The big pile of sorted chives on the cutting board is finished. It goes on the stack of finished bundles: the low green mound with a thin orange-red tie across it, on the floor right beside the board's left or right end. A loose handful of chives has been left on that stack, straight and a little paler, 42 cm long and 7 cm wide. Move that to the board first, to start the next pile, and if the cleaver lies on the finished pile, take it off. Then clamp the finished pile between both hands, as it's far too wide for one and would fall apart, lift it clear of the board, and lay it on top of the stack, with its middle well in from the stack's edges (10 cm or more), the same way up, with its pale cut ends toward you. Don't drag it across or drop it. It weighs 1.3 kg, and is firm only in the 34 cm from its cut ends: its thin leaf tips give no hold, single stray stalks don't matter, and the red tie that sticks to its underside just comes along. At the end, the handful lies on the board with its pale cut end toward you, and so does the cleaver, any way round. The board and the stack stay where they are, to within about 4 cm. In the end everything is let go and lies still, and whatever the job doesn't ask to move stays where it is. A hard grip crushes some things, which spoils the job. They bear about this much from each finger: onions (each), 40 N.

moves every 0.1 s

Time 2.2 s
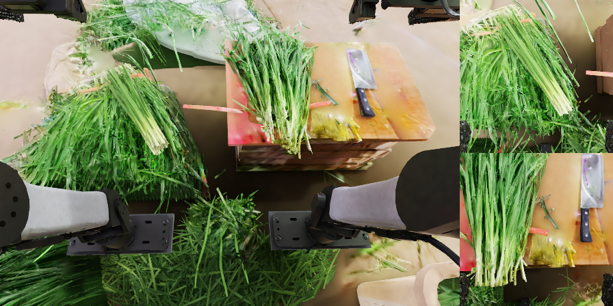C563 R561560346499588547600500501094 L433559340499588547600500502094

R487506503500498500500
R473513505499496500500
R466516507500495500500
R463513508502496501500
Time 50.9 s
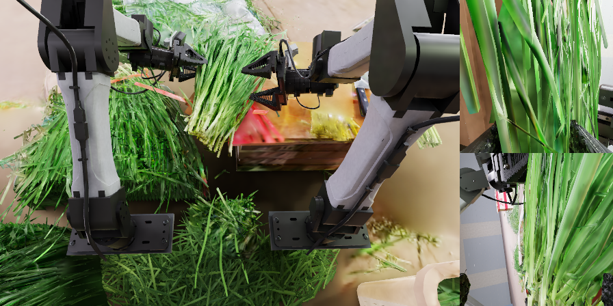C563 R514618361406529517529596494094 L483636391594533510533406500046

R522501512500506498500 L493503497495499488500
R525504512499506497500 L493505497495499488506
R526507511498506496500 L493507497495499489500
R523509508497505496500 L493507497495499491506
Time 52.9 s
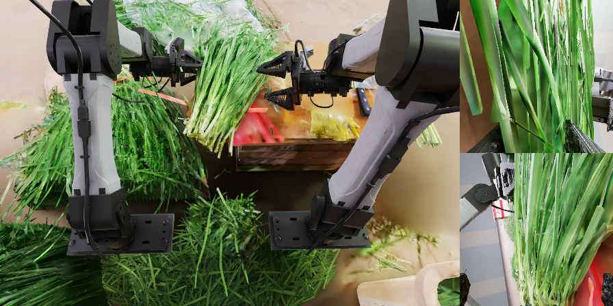C563 R523621364408532522531595492094 L483637391598515508515401500040

L494509497496498503506
L494509497496498503500
L494509497496498503500
L494509497495498503500
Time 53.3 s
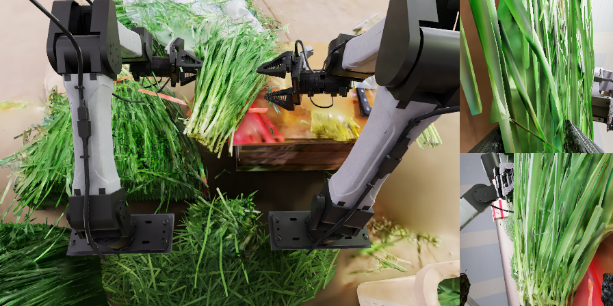C563 R524621364408532522531595492094 L483638391599515508515401500040

L494509497495498503500
L494509497495499502500
L494509497495499502500
R502501503500505500500 L494511497495498503500
R503502505500510500500 L494512497496498503500
R505503506500514500500 L494514497496498503500
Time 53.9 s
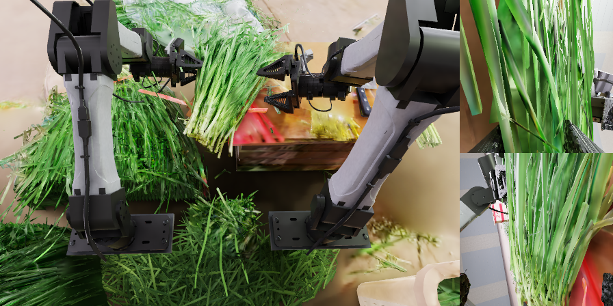C563 R524624363409533524531594487094 L483638391599514508515401500039

R506497511502516500500 L494516497496498503500
R508490518506517499500 L494517497496498503500
R509489521507518498500 L495519497496498503500
R510490520506519498500 L495521497496498504500
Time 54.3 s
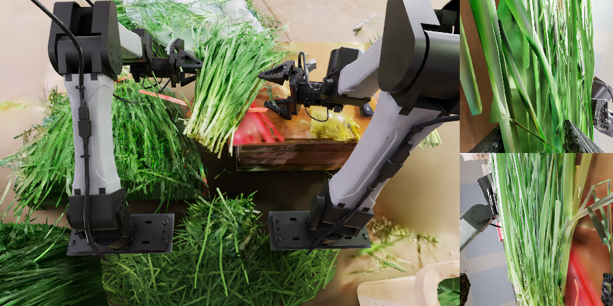C563 R525625363413533536527594480094 L483638391599513508513401500039

R510491521506520497500 L495522497496498504500
R509491519506516496500 L495522497496498505500
R507491517507512496500 L495521497496498506506
R506491515506509496500 L495521497496498506500
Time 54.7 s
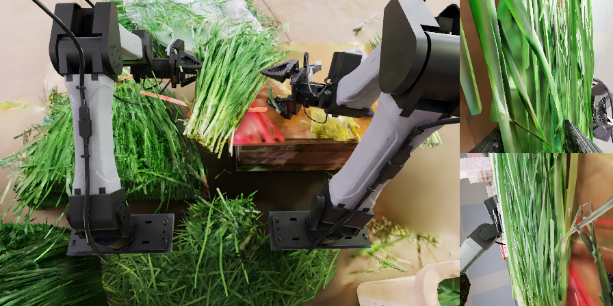C563 R527625366418533546525594478094 L483638391599512508512401500039

R504491510506506497500 L495521497496498506500
R501491506505504498500 L495521497496498506500
R500491504505502498500 L495520497496498506500
R499491503504501499500 L495520497496498506500
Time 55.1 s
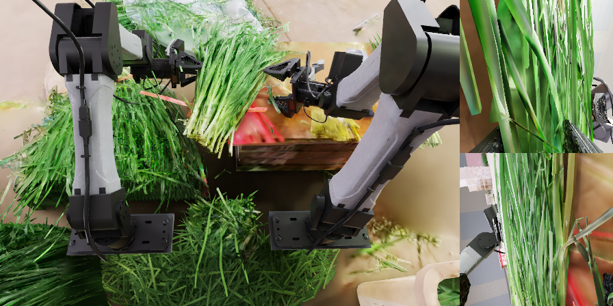C563 R528625368420534550526594478094 L483638391599512508512401500039

R498492503504500499500 L495520497496498506500
R497494501 L495520497496498506500
R497497499 L495521497496498506500
R498499499 L495520497496498506500
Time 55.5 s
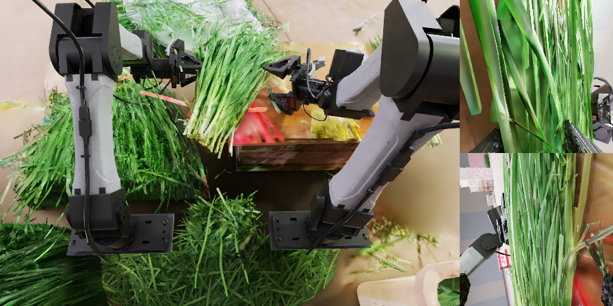C563 R528623368421533552527594481094 L483638391599512508512401500039

L495521497496498506500
L495521497496498506500
L500500500500500500500
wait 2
L499502500
R500500499502500504500 L500503500500500500500
R499500497504499507500 L500505500500500499500
R497501498504499507500 L500506500500500497500
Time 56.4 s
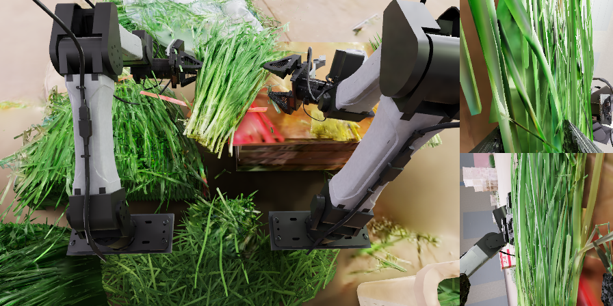C563 R527622368420529553525596485094 L483638391599511508511401500039

R496504500501499506500 L500507500500500497500
R492504505500500504500 L500506500
R488503507 L500506500
R484506508 L500505500
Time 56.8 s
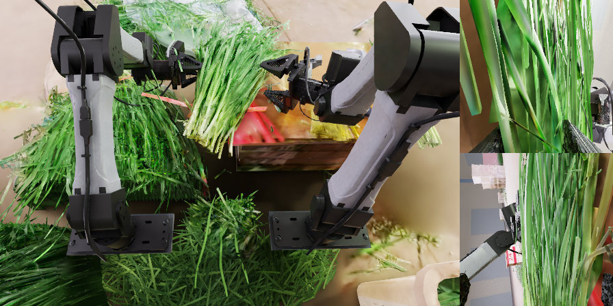C563 R524621369418525552522597488094 L483639391599508507508400500038

R486508511497501501500 L500505500
R492508513498502500500 L500505500
R491507514 L500505500
R489507516 L500505500
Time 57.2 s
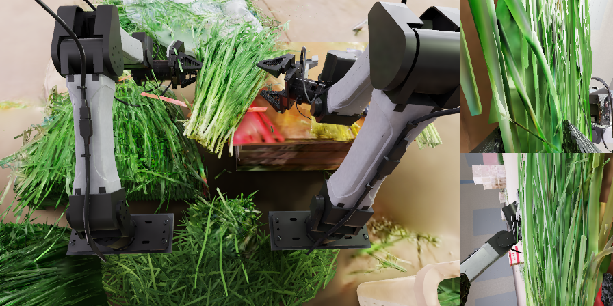C563 R523622369418525552520597485094 L483639391599507507507400500038

R486506517 L500505500500499501506
R484506517 L500505500
R482505518 L500506500
R479505519503500498500 L500506500499499503506
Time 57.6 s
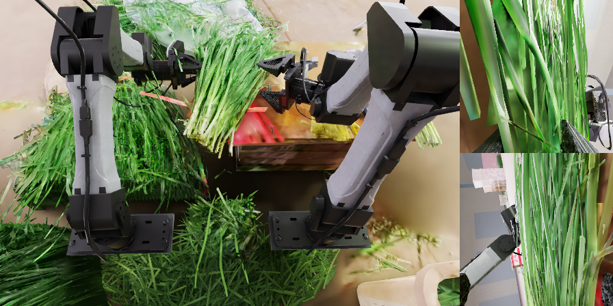C563 R523622370419526553519596482094 L483638391600504507504400500035

R479504519503499498500 L500507500499499504500
R479503518504498498500 L500508501500499505506
R480501516505497498500 L500509501500499505500
R480501515505497498500 L501509501500499506506
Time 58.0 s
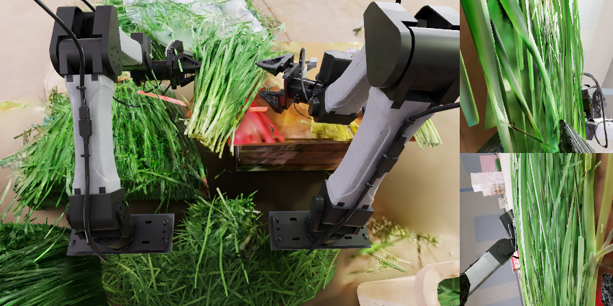C563 R523623371420527554518596480094 L482637391600503507503400500033

R480500515506497497500 L501510502500499506500
R480500514506497497500 L501510502500498506500
R480499514506496498500 L501511501500498506500
R480499514506496498500 L501511501500498506506
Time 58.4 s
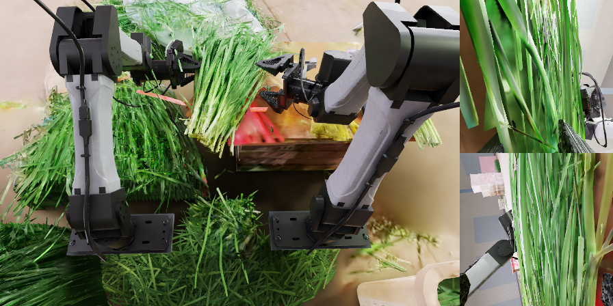C563 R522624371420527554519596479094 L482637391600502507502400500032

R480499514506496498500 L501511501500498506500
R481499514506496498500 L501511501499498506500
R481499514506496498500 L501511501499498507500
R481499514506496498500 L501511501499498507500
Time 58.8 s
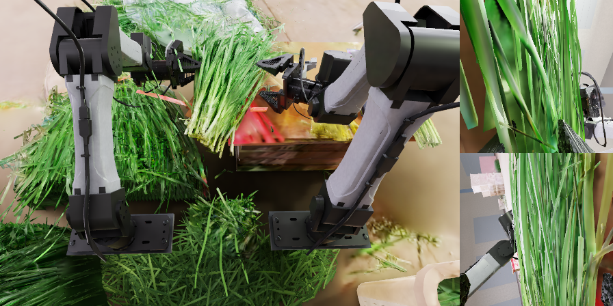C563 R522624371420527554519596479094 L482637391600501507502400499031

R481499514506496497500 L501511501499498507500
R481499514506497497500 L501511501499498507500
R500500500500500500500 L500500500500500500500
hold
R503500498
R503500498
R492500503503498498500 L492500496500499502500
R481500509505496496500 L484499492500499505500
R476500513505494496500 L481499489499499506500
R472499516505492496500 L476501486499498507500
R477497513506489498500 L481503488499498507506
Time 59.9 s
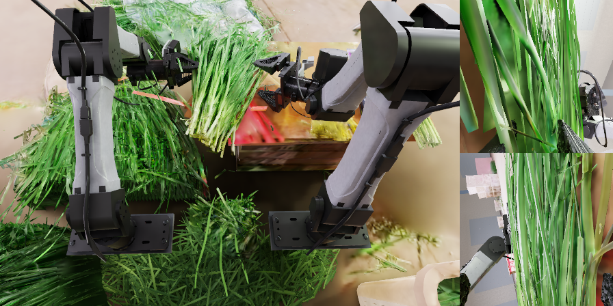C563 R521624373421530554521595478094 L479636389600503508503400501031

R482497508506487499500 L486505490500498509500
R491497500506488499500 L496504495500499510520
R496497496505488500500 L501503498501499512520
R500501494503490499500 L504496503503500512511
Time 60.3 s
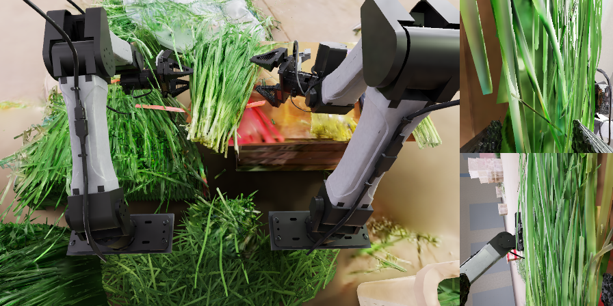C563 R519622373417527548522596486094 L475641386599506512506400508050

R503507494500493499500 L508486510507501510500
R505510493497496499500 L510473514510501505500
R507507494498495500500 L512467515510501505515
R510505495499494500500 L513464516509500506515
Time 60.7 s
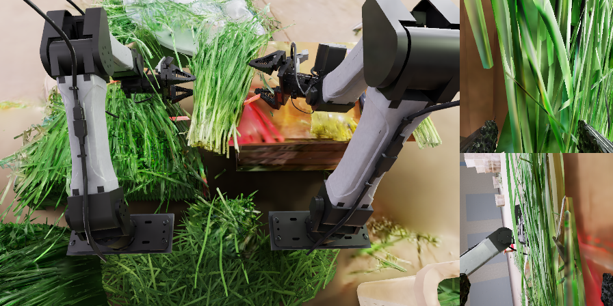C563 R519623371414528543525596487094 L475648384597519512517402512061

R510503497499496500500 L513460516510501503509
R508502499499497500500 L513461516511501501510
R504503498 L514460516510501501509
R504501500 L514460515511502500506
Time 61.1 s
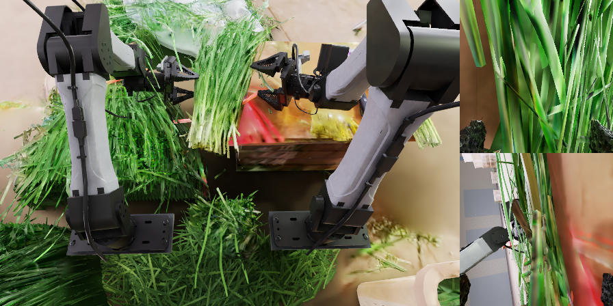C563 R520624370413528540525596487094 L477649385596526513524404513074

R505500502 L511459514511502498500
R505499502 L510458514511503497500
R504499502 L510457514512503497500
R503501500 L509456514512503496500
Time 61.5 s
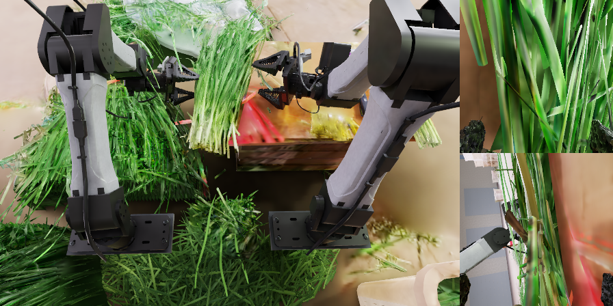C563 R521623371413528540525596488094 L477650385595527514525404514075

R501502499 L509455514512503496500
L509455513512503496500
L508456513511503495500
L508457512511503495500
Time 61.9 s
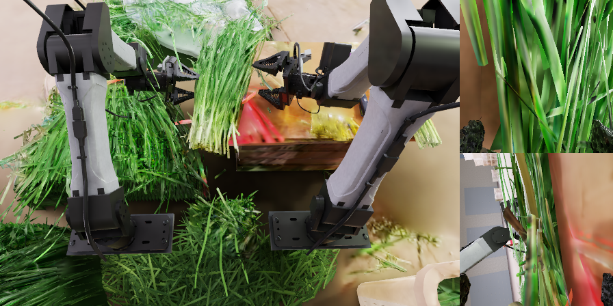C563 R521623371412528540525596488094 L477649385595529514527405515075

L508458512512503494500
L508458512512503494500
L508459512512503493500
L508459512512503493500
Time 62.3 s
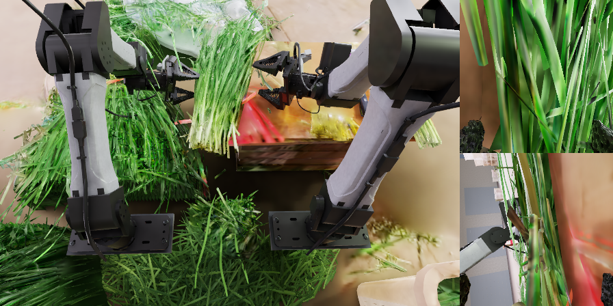C563 R521623371413528540525596488094 L477649385594530514528405515076

L508459512512503493500
L508459512512503493500
L508459512512504492500
L508460512512504492500
L508460512512504492500
L508460512512504492500
L508460512512504492500
L508460512512504492500
L508460512512504492500
L508461512512504492500
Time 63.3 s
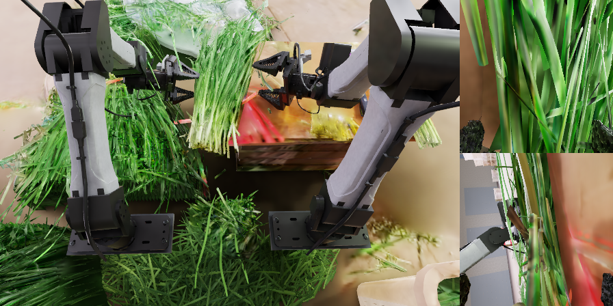C563 R521623371412528540525596487094 L477649385594531514529406516076

L508461511512504492500
L508461511512504491500
L508461511512504491500
L508461512512504491500
L508461511512504491500
L508461511512504491500
L500500500500500500500
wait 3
R495500507500498500500 L504484504505502496500
R489500515500497499500 L507469509510503493500
R484499519500495499500 L509457512513504490500
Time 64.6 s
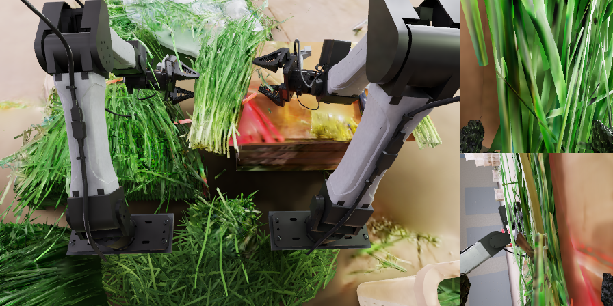C563 R521623375412527540525596490094 L477649385594532514530406516076

R477501514498496499500 L509457512513504490500
R470504508496497500500 L509456512513504490500
R475507501495498500500 L509457511513504490500
R481506503496500500500 L508454511513504489500
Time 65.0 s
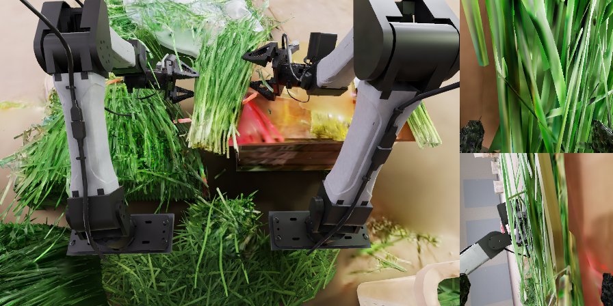C563 R514623377411527535525596489094 L477648385594532514530406516076

R487501506 L507451510513504488500
R491502506500501499495 L506448510513504487500
R493506503501501499495 L506445509513504485500
R496510501501501499491 L505446508512505485500
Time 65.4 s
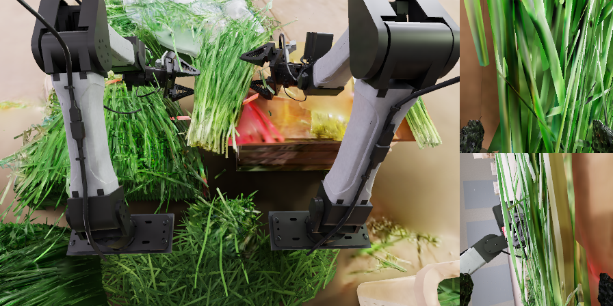C563 R513624379411528536525596488088 L477647387593533515531406514076

R497512500500501499491 L505447507512505484500
R497509499500500499491 L505449506511505484500
R498508498500500499491 L505450506511505484500
R499508498500500499491 L505450506511505484500
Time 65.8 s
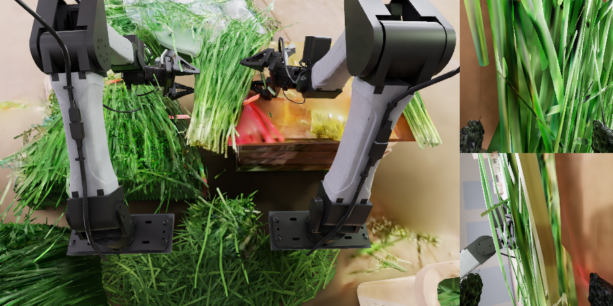C563 R513627379411528536525596488074 L476646387593533516531406514076

R499507498501500499491 L505451506511505484500
R498508498501500499491 L506451505511505484500
R498508497501500499491 L506451505511505484500
R498507497501500499491 L506451505511505484500
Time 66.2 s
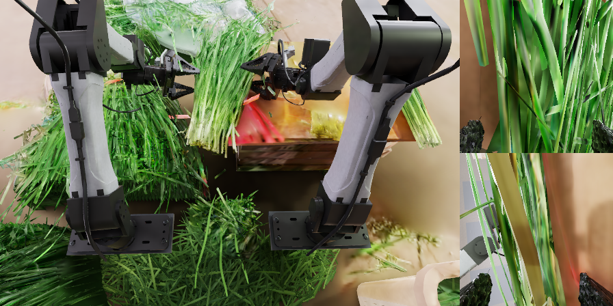C563 R513629379411528536525596488061 L476646387593533516531406514076

R498506497501500499491 L505451505511505484500
R498504497501500499491 L506451505511505484500
R498504497501500499491 L506451505511505484500
R498504496500500499491 L506451505511505484500
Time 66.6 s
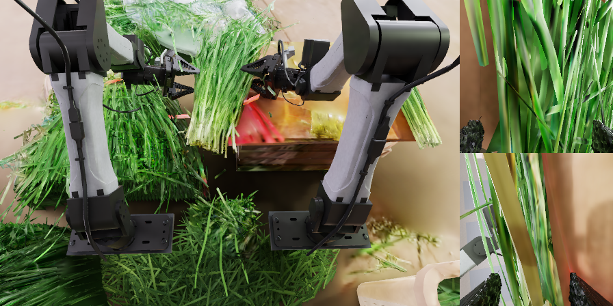C563 R513629379411528536525596488048 L476646387593533516531406514076

R498504496500500499491 L506451505511505484500
R498505496500500499491 L506452505511505484500
R499504496500500499491 L506452505511505484500
R500505497499500499491 L506452505511505484500
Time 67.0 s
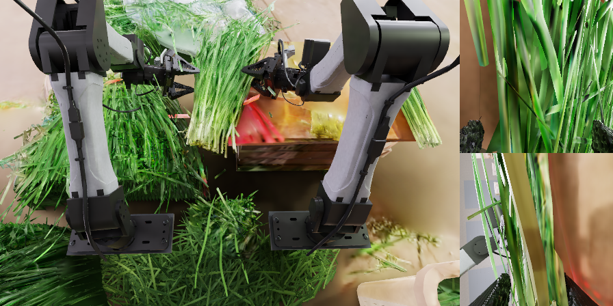C563 R513628379411527536525596491035 L476645387593533516531406514076

R500506496498500499491 L506452505511505484500
R500506496497500499491 L506453505511505484500
R500507496496501499491 L507453505511505484500
R500507496496501499491 L507454505511505484500
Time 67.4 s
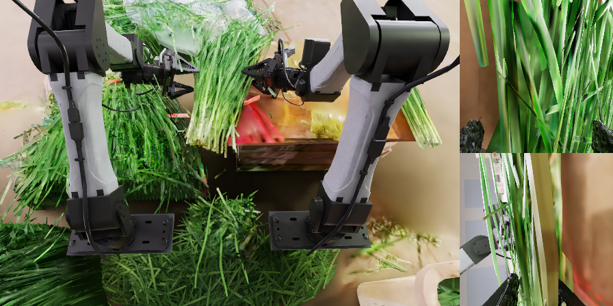C563 R513628379411527537526596493025 L476645387593533516531406514076

R500507496495501500491 L507454505511505484500
R500506495495500500491 L507455505511505484500
R500506496496500500495 L507455505511505484500
R500506496496500500495 L507455505511506484500
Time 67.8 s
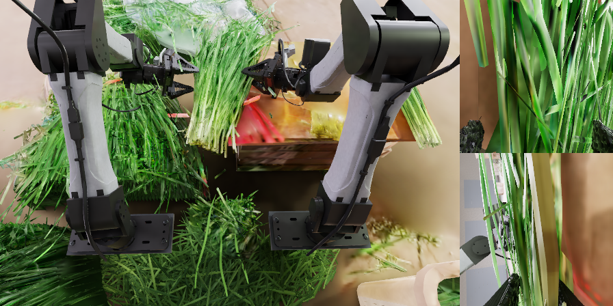C563 R513628379411527537526596493024 L476645387593533516531406514076

R500506496496500500495 L507455505511506484500
R500505496496500500506 L507455505511505484500
R500505496496500500500 L507455505510505484500
R500505496496500500500 L507455505510505484500
R500505496496500500500 L507455505511505484500
R500505496496500500500 L507455505511505484500
R500505496496500500500 L507455505511505484500
R500505496496500500500 L507455505511505484500
R500500500500500500500 L500500500500500500500
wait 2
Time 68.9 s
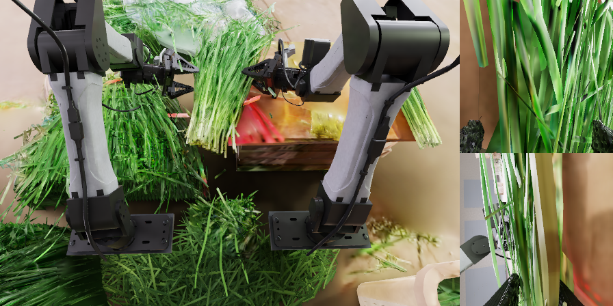C563 R513628379411527537526596493024 L476645387593533516531406514076

L500498500
L499497501505502494512
L498497502510503490512
L500497501514504486513
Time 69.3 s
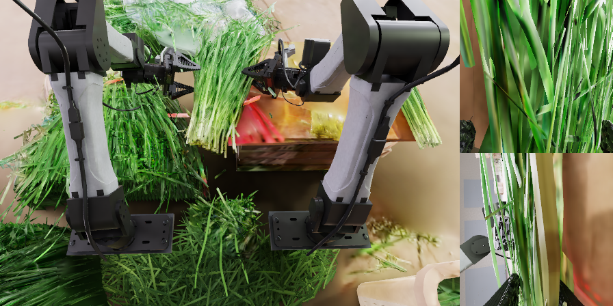C563 R513628379411527537526596493024 L477643387594530515529405511089

L500500500517504483506
L505501500517504483500
L508503499514504484500
L508504498510503487500
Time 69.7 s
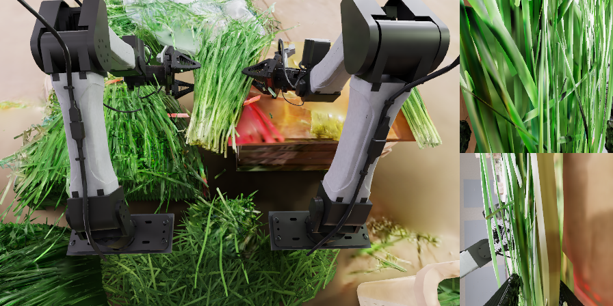C563 R513628379411527537526596493024 L479642388597519517520402500094

L510504499507503490500
L510504498505503492500
L511505498504504494500
L511505498504504495500
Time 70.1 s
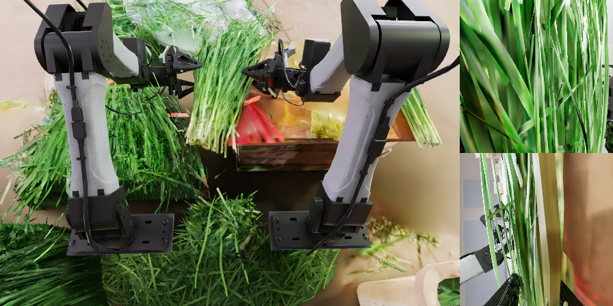C563 R513628379411527537526596493024 L480642388597515518516401498095

L513505498504504496500
L513505497504504496500
L511506496504504496500
L509506496504504496500
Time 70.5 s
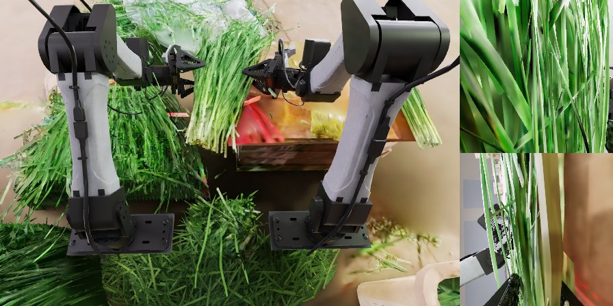C563 R513628379411527537526596493024 L482641389597515518515401497095

L507506495504504496500
L507506495503504496500
L506506495504504497500
L506506495504504497500
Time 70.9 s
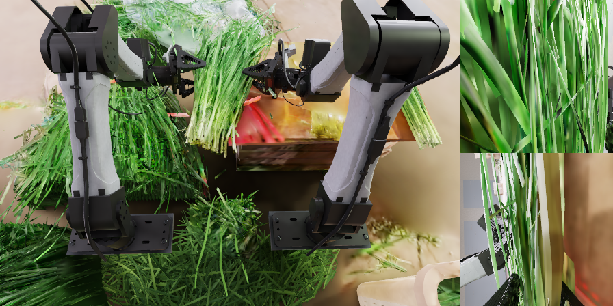C563 R513628379411527537526596493024 L483641389598513517514401496095

L505506496503503498500
L501507497
L497507500
L494507502
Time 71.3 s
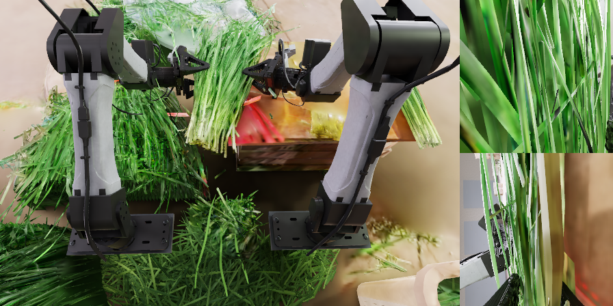C563 R513628379411527537526596493024 L486641387599510513511401492094

L493507503499497501500
L494507503498497501500
L494507503498497502500
L494507503497497502500
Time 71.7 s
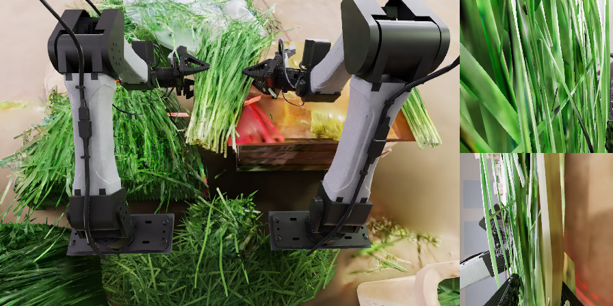C563 R513628379411527537526596493024 L486641387599509512510401491094

L494506503497497502500
L496507502498497502500
L496506502498497502500
L496506502498497502500
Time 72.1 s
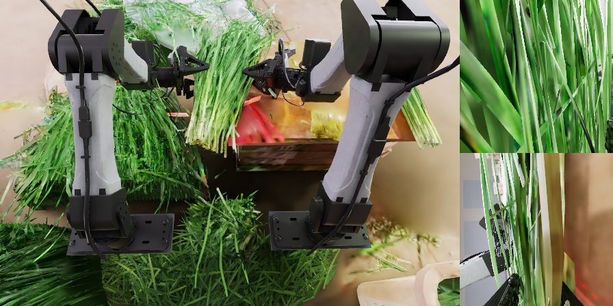C563 R513628379411527537526596493024 L486641388599509512510401491094

L497505501498498502500
L497504500
L498503500
L498502501
